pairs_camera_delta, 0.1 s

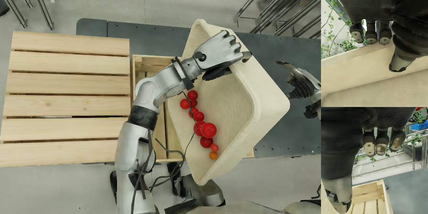R 358 -70 682, -55 10 83, -2 99 -13, 93, tips -19 -53 135, -20 -170 125, 3 -89 86, 15 -87 85, 32 -94 83. L 180 -96 504, 78 12 62, 56 -58 -59, 16, tips 0 84 132, 0 114 133, 9 87 86, 22 90 85, 37 96 78. Camera 1019, 22 -25 -94

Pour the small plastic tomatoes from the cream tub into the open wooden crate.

R: position x=+0 y=+0 z=+0 | L: position x=-21 y=-5 z=-11 rotation rx=+1.2 ry=+12.2 rz=-5.5 grip=-16 thumb thumb_x=+0 thumb_y=+0 thumb_z=+0
